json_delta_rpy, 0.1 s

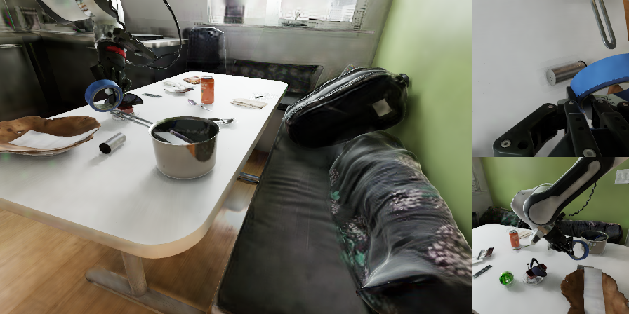R 553 201 120, -33 -53 -79, -83 -24 50, 14. Camera 274 -516 337, 67 55 -50, 66 -75 6

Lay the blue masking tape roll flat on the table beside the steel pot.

{"arm": {"position": {"x": 10.9, "y": -1.2, "z": -0.1}, "rotation": {"roll": 4.1, "pitch": 0.0, "yaw": -0.5}, "grip": 0.00}}
